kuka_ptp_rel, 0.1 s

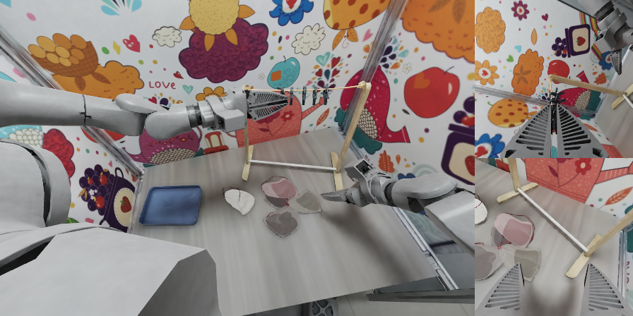R joints -66 -38 -15 -130 0 -62 27, 441 -151 142, 47 31 -83, 70 -70 14, 119. L joints -69 78 160 -116 11 -23 26, 512 63 463, 51 -84 -17, -34 -2 -94, 7. Base. Head 15 54. Camera 52 41 818, 55 24 -80, 22 -97 -14

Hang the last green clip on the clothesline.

L: PTP_REL {A1 0.40, A2 -0.82, A3 -0.74, A4 0.63, A5 -0.46, A6 -0.04, A7 0.60}
L: GRIP(0.0)
